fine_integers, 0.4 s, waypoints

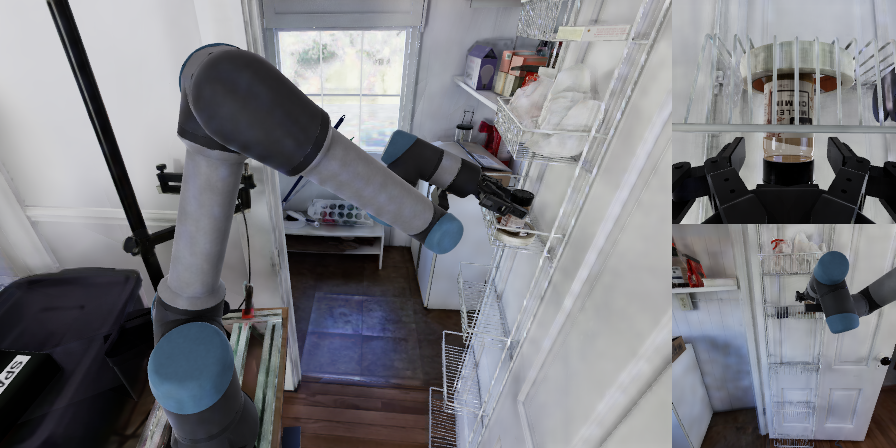R 613 284 316, 90 -21 -37, 23 97 -1, 71. Camera 209 -319 650, 3 85 -53, 100 -3 0
61263,28366,31589,2194,19445,-1573,7123

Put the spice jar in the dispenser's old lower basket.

61741,28409,31295,2180,19461,-1553,392
